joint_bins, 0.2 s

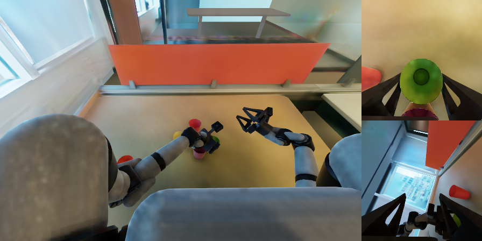R joints 7 19 27 -93 71 68 -50, 535 -233 242, 64 74 22, 32 0 -95, 76. L joints -11 11 -47 -91 2 43 -18, 493 -115 69, 33 -58 -74, -87 -50 1, 74. Torso joints 698. Base. Camera 64 61 683, 70 -1 -72, -1 -100 0

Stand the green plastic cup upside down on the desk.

128 128 128 128 128 128 128 217 128 128 128 127 128 129 128 195 128 128 128 128
